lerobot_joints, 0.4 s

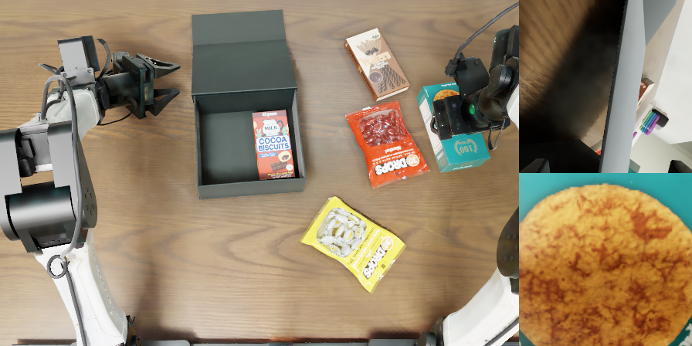R joints -12 112 85 -51 -6 -21, 409 -322 94, 22 5 -97, 17 -98 -1, 70. L joints 9 128 80 -7 56 -66, 508 195 75, 46 -76 -46, 58 -13 81, 48. Camera 34 47 903, 33 -2 -95, -1 -100 2
{"right_j1.pos": -11.5, "right_j2.pos": 111.6, "right_j3.pos": 85.0, "right_j4.pos": -51.4, "right_j5.pos": -5.8, "right_j6.pos": -21.3, "right_grip.pos": 78, "left_j1.pos": 9.2, "left_j2.pos": 127.7, "left_j3.pos": 80.3, "left_j4.pos": -6.9, "left_j5.pos": 56.4, "left_j6.pos": -66.1, "left_grip.pos": 54}

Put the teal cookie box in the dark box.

{"right_j1.pos": -9.4, "right_j2.pos": 109.5, "right_j3.pos": 85.3, "right_j4.pos": -52.7, "right_j5.pos": -5.2, "right_j6.pos": -17.7, "right_grip.pos": 33, "left_j1.pos": 9.2, "left_j2.pos": 127.7, "left_j3.pos": 80.3, "left_j4.pos": -6.9, "left_j5.pos": 56.4, "left_j6.pos": -66.1, "left_grip.pos": 55}
